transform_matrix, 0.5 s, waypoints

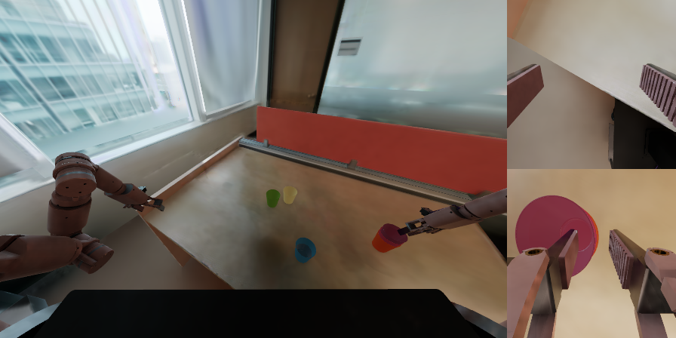R 352 -610 130, 22 13 -97, -2 -99 -13, 29. L 439 437 161, 29 -2 -96, 1 -100 2, 81. Base. Camera 56 2 675, 79 0 -61, 0 -100 0
right matrix: 0.976 -0.020 0.216 0.352 -0.048 -0.991 0.126 -0.610 0.212 -0.134 -0.968 0.130; gripper: 0.029
left matrix: 0.956 0.008 0.294 0.439 0.014 -1.000 -0.018 0.437 0.294 0.021 -0.956 0.161; gripper: 0.081
base: 0.000 0.000 0.000

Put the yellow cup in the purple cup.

right matrix: 0.979 -0.028 0.204 0.356 -0.054 -0.991 0.125 -0.598 0.198 -0.133 -0.971 0.170; gripper: 0.030
